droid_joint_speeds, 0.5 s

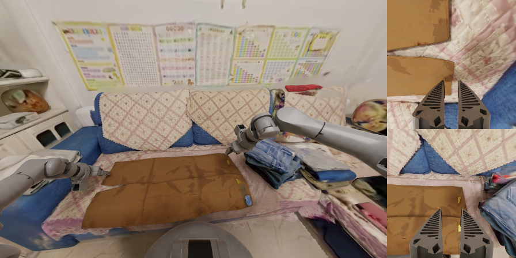R joints 10 -68 -61 -117 132 -46 -63, 569 -219 219, 49 6 -87, 13 -99 0, 60. L joints 31 66 23 -57 124 -39 20, 557 654 38, 57 7 -82, -11 99 0, 42. Base. Camera 40 24 704, 86 0 -50, 0 -100 0

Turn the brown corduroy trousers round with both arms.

[0.00, 0.00, 0.00, 0.00, 0.00, 0.00, 0.00, 0.50, -0.02, -0.02, 0.02, 0.03, 0.02, 0.01, 0.01, 0.65, 0.000, 0.000, 0.000]
